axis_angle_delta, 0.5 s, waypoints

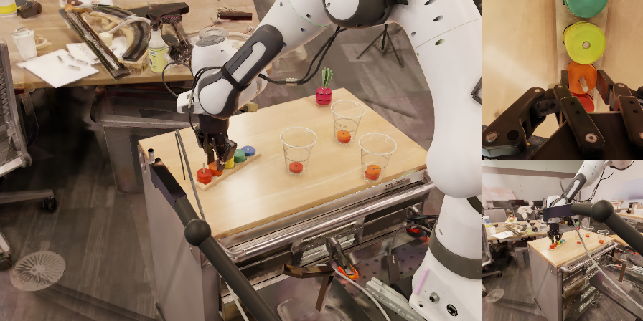R 599 239 38, 0 0 -100, -93 -36 0, 36. Camera -492 669 913, 73 -34 -59, -42 -91 0

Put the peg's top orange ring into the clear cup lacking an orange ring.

position: -1.0 -1.3 8.6; rotation: -0.04 0.93 -0.36 1.7; gripper: 2.6
